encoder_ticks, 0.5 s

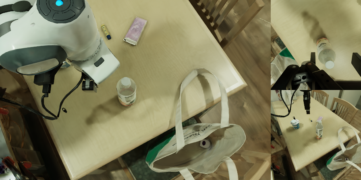R joints -3 -5 -5 -128 2 124 21, 511 -65 323, 2 3 -100, 47 88 3, 65. Camera 486 -347 1032, 14 25 -96, 88 -47 0
2010,1986,1996,596,2067,3456,2283,65

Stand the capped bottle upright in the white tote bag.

2005,2197,1993,745,2060,3506,2401,65
